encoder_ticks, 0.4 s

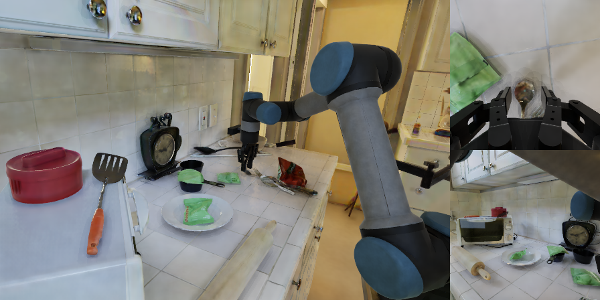R joints -248 -56 82 -116 -90 -34, 383 -591 35, 0 -1 -100, -57 -82 1, 41. Camera 496 523 461, -2 -95 -31, -100 0 6
-774,1409,2975,733,1023,1666,41

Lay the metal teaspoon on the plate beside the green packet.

-772,1417,2981,724,1024,1666,41
